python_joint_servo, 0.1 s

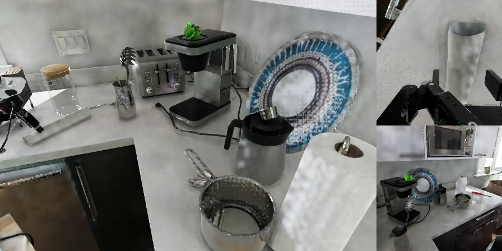R joints 3 -7 51 -141 -22 149 67, 341 402 56, 35 3 -94, -8 100 0, 63. Camera 135 -562 539, 64 56 -53, 65 -76 -2
arm.servo_j([0.050, -0.115, 0.885, -2.460, -0.388, 2.601, 1.162])
arm.gripper.move(0.063)

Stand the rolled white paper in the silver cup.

arm.servo_j([0.018, -0.033, 0.904, -2.443, -0.505, 2.619, 1.248])
